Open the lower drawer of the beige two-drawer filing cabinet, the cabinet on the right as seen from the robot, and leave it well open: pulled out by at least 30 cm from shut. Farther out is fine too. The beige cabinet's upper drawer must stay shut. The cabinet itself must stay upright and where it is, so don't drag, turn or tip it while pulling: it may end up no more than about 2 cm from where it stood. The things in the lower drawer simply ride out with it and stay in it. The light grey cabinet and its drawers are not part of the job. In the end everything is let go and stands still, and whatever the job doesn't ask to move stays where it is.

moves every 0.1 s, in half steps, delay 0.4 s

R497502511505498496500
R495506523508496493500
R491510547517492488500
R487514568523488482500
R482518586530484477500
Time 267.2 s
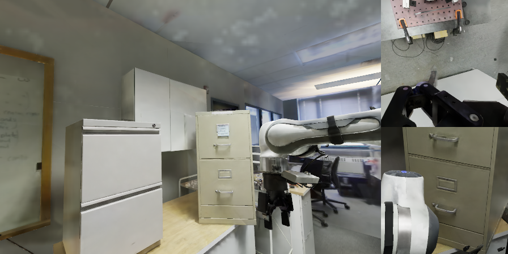C495 R565576375489598481413481454083e633510286

R479520596534482474500
R482514580527484478500
R482512584526484477500
R482510590530484475500
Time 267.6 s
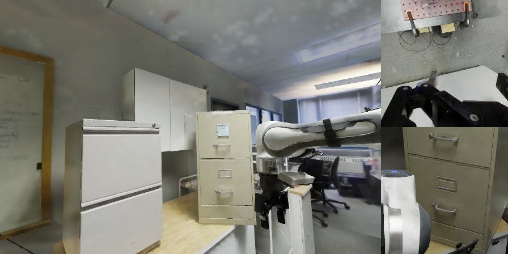C495 R564578380494599489414489451083e631509287

R484504579527486478500
R482506584528486478500
R482508592532488475500
R486504578527492478500
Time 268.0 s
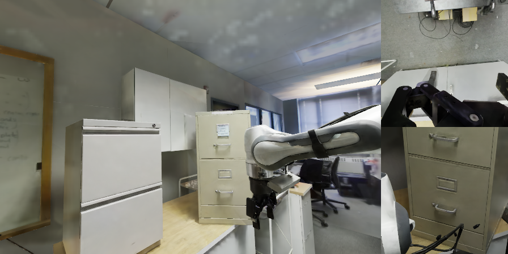C495 R562581392505600504418507444083e627506291

R484508583528490478500
R482510592532490477500
R486506578525492481500
R483510582527490480500
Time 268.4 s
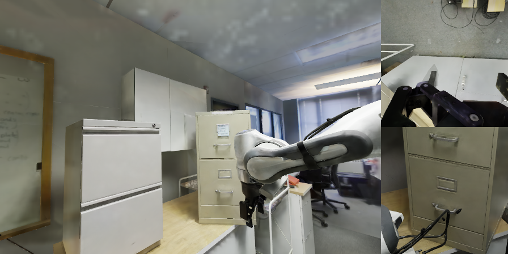C495 R559583403515597520424524439083e622503295

R482510590532488477500
R485506575528492482500
R482510578529490480500
R480512587533488478500
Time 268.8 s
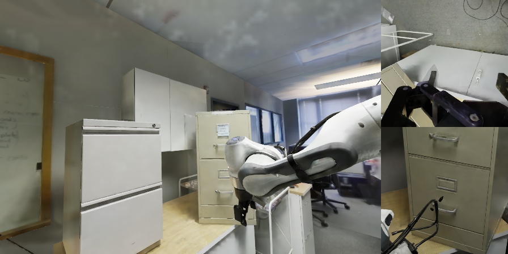C495 R557585414523591535432540439083e616501299

R484508573526492483500
R482512578528490482500
R480512587534488480500
R477510601539484477500
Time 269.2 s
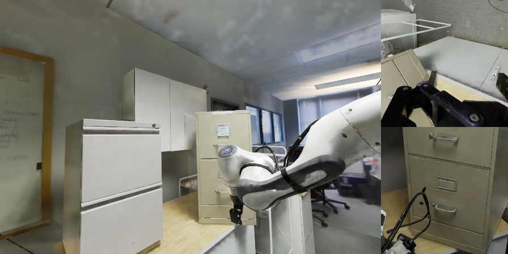C495 R556586423529584547440554441083e612499302

R474514606540484474500
R472516606540484474500
R469516609540482476500
R471516609540482476500
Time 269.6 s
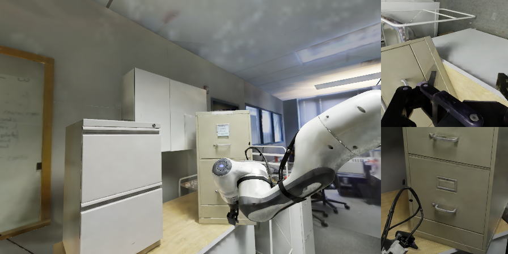C495 R555587435534569564452571449083e605498309

R475514608540484476500
R477512607540484476500
R475510603540484476500
R478508579530488484500
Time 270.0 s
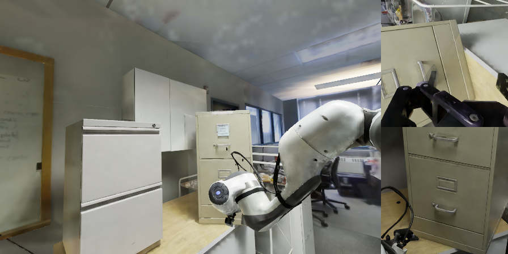C495 R553589449536548580469587461083e598497319

R479508570527490487500
R484502565525490487500
R487498561525490487500
R491500554520492491500
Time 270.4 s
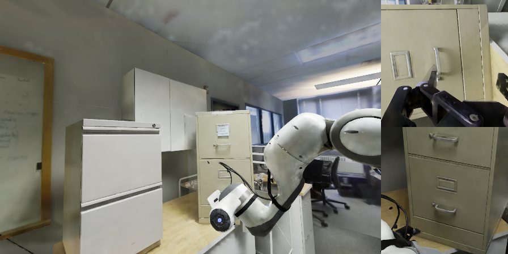C495 R551591462533526591486596478083e593498333

R492502547517494494500
R495500542513496496500
R496498537511496496500
R497498535512496498500
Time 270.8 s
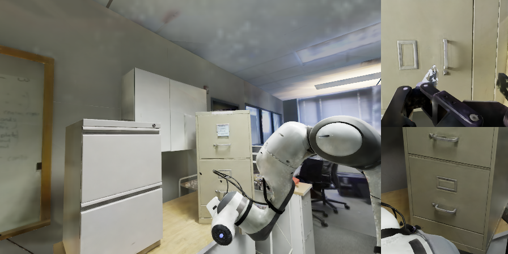C495 R550591470530512595495599489083e591501343

R499496534512496498500
R501498534510498499500
R499498530508498499500
R497498524506498500500
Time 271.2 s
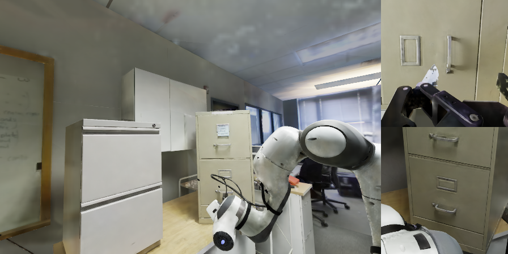C495 R549592475527506596499600494083e589503348

R497498518
R499498515
R498496513
R498496513
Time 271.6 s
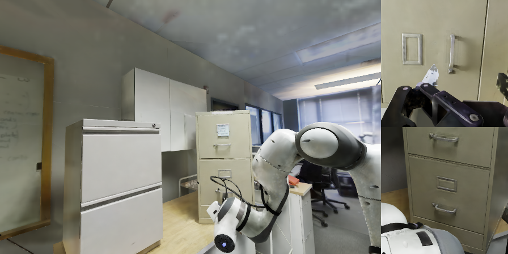C495 R550592477526502596501600497083e589504350

R499498511
R499500509
R499502504
hold
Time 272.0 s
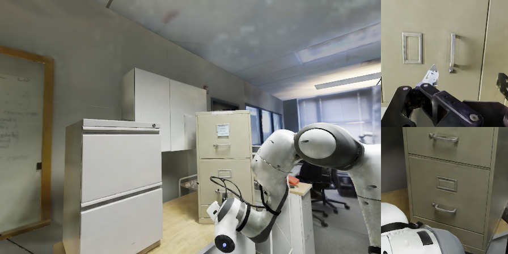C495 R549592478526501597501600498083e589504351

hold
hold
hold
hold
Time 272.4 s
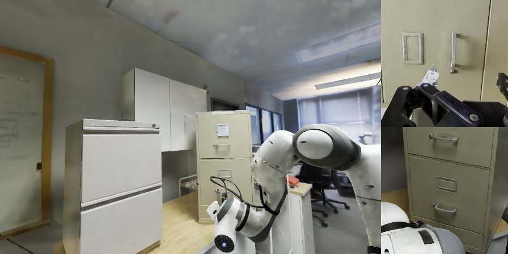C495 R549592480526500597501600499083e589505353

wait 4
R508496523500500500463
R515494546500500500463
R522494573500500500466
R527502592498500501475
R525508601496500501485
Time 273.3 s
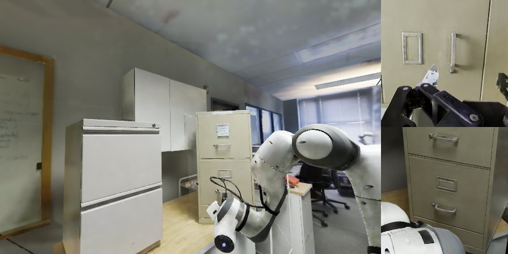C495 R549592480526500597500600500081e589505353

R516514579494500500494
R511514578494498500500
R508512580493498498500
R508510582495498497500
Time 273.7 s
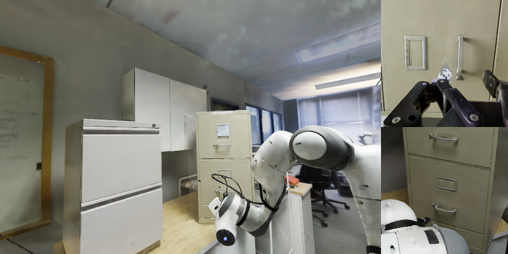C495 R553589489526498597501600502048e589506356

R509510577495498497500
R506512568494498496500
R503512558492498496500
R499510549492498496500
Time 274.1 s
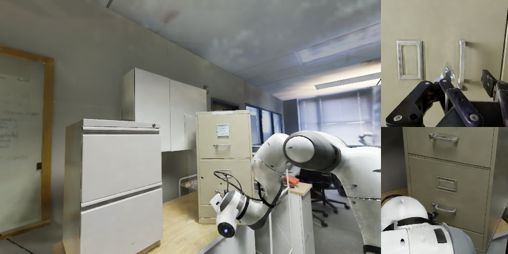C495 R557589499526498596499600502045e590509362

R499508540492498496500
R497508535494498496500
R497508528494498496500
R496510527494498496500
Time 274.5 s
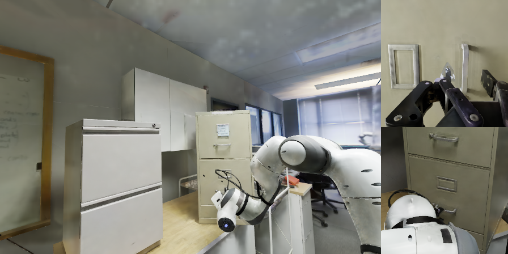C495 R559589508526498596499600502045e591512367

R496510527494498496500
R499508528494498496500
R497508524494498496500
R496508518492498496460
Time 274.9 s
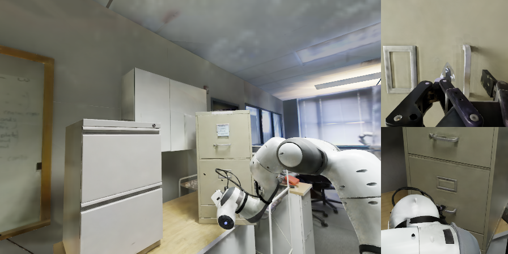C495 R560589512527498596499600502045e591514369

R494508513492498496460
R493506511494498496460
R494506508494498496468
R494508508494498496477
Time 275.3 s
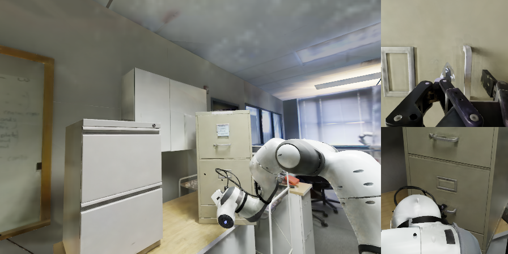C495 R561589514527498596498600503044e591515370

R496506506494498496487
R496502506494498496490
R496502506495498497490
R496502506495498497490
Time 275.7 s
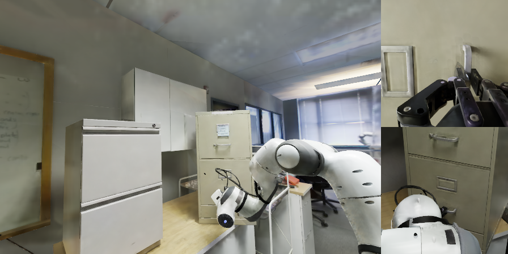C495 R560590515527499596499600502012e591515371

R496502506
R496502506
R496502506
R496502506
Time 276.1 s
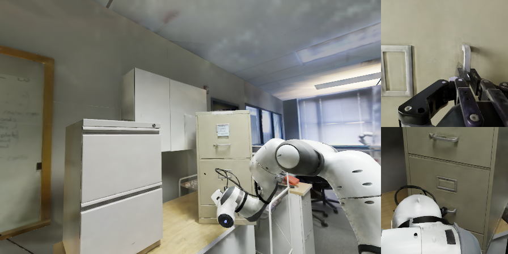C495 R560590515526499596499600501011e591515370

R496502506
R496502506
R496502506
R496502506
R496502506
R496502506
R496502506
R496502506
R496502506
R496502506
R496502506
R496502506
R496502506
R494500489
R492500475
R488500445
R485500417
R481500386
R478500360
R478500353
R477500343
R477500341
R477498349
R477498349
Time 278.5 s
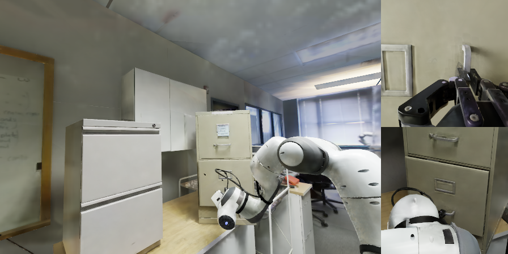C495 R560590509526500597501600500011e591512367

R477498348
R479498355
R478498353
R478498351
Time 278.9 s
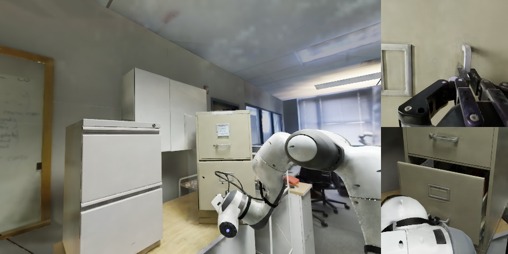C495 R558590496527500596501600499011e591508359

R478498358
R478498353
R478498351
R478498360
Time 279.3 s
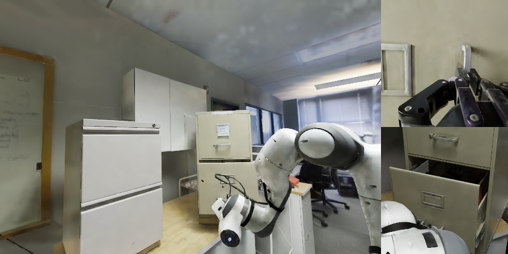C495 R556590483527501596501600499011e591504351

R480496357
R479496355
R480496363
R478496360503496501490
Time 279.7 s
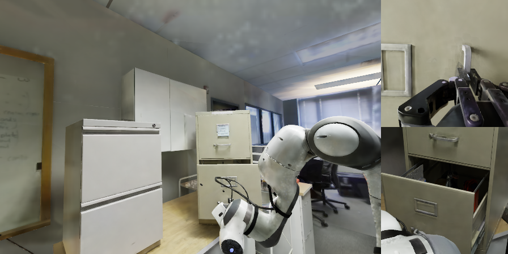C495 R555590467527501596501600498011e591501342

R478496360504496501490
R478496366504494501490
R480496372504494501490
R482496384504494501490
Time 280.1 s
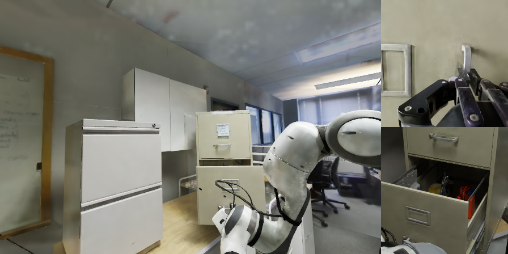C495 R553590454528502596501600498011e592499333

R482496396504494501490
R484496415504494501490
R486496427503494501490
R489496434503494501490
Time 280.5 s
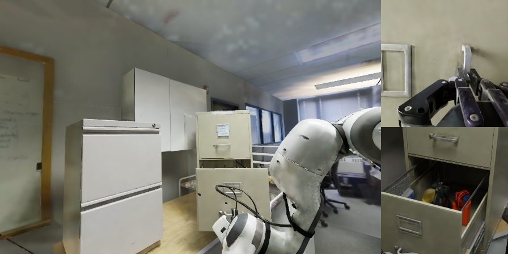C495 R551590440528502596501600498011e593498325

R488496439503494501490
R489496442503494501490
R490496457504494501490
R492496469504496501490
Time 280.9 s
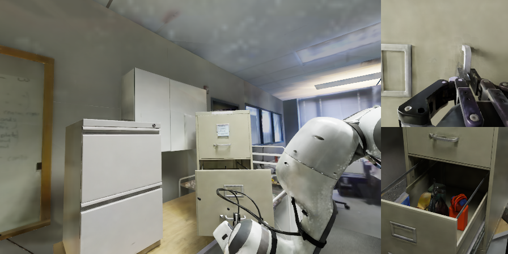C495 R550590432528501596501600498011e594497320

R493496479
R493496485
R493496485
R493496485
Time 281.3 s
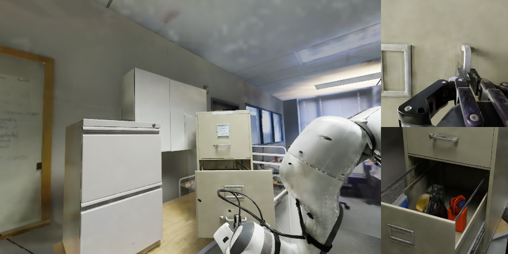C495 R550590429527502596501600498011e595497318

R493496485
R493496485
R493496485
R493496485
R493496485
R493496485
R493496485
R493496485
R493496485
R493496485
R493496485
R493496485
R493496485504496501540
R494496483504496501540
R493496479504496501540
R509496482503500501540
R516498472500504500540
R516496461500508500540
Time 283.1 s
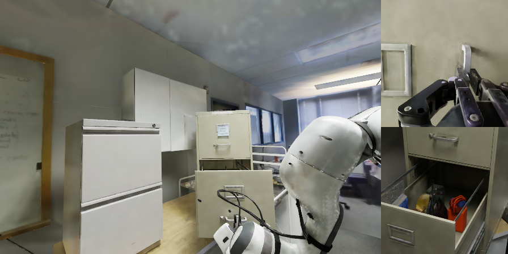C495 R549590428526501596501600498017e595497318

R517494456501508502535
R518494458500508500526
R521494468500508500517
R523494475500510500508
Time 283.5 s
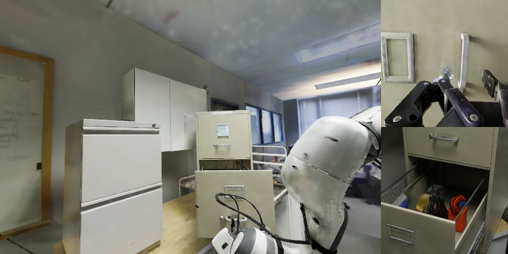C495 R545590424522500598501600500052e595497317

R525494481500510500500
R524496484499510498500
R525496485497510499500
R525498485497508499500
